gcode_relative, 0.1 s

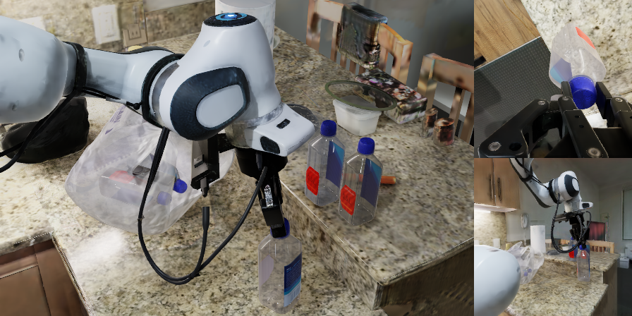R 489 -37 272, 17 -13 -98, 51 86 -3, 31. Camera 60 -622 886, 43 71 -56, 86 -52 0

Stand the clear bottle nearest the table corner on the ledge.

G91 G1 X12.0 Y-2.3 Z4.0 A0.1 B-0.1 C2.8 S0.0
